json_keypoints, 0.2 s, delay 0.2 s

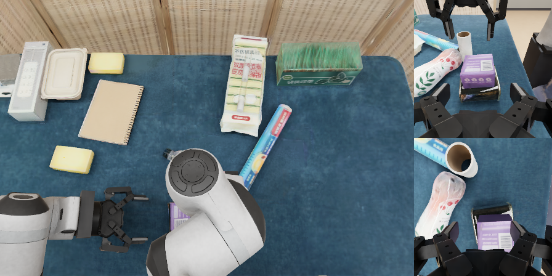R 334 -19 143, 2 -1 -100, -100 1 -2, 73. L 304 112 121, 5 -88 -47, -100 -5 0, 85. Camera 222 -34 865, 37 0 -93, 1 -100 1
{"right": {"points": [332.1, -18.5, 263.2, 380.9, -20.0, 144.2, 288.0, -18.8, 142.3]}, "left": {"points": [298.8, 217.5, 177.7, 252.0, 109.0, 121.2, 356.6, 114.3, 121.5]}}

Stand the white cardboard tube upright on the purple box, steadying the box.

{"right": {"points": [352.5, -75.1, 263.1, 397.0, -86.4, 143.1, 307.9, -63.4, 143.1]}, "left": {"points": [300.9, 203.9, 178.8, 254.1, 95.5, 122.2, 358.7, 100.7, 122.5]}}
